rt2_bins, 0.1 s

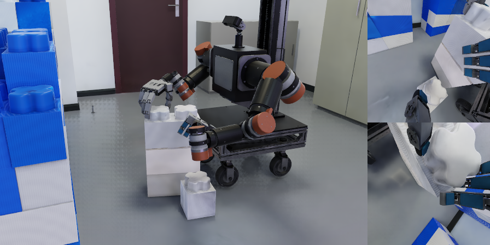R 490 14 484, -4 -5 -100, -98 -20 5, 68, tips -99 -44 147, -149 -181 138, -93 -158 141, -34 -119 110. L 422 350 404, 49 -10 -87, 3 -99 14, 122, tips -103 42 146, -145 186 137, -115 203 136, -83 213 136. Camera 943 1677 1041, -32 -88 -34, -94 34 0

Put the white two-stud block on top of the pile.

0 129 128 126 128 127 128 152 128 128 128 128 128 128 128 128 128 128 128 128 128 128 128 128 128 128 36 128 128 128 128 128 128 128 128 128 128 128 128
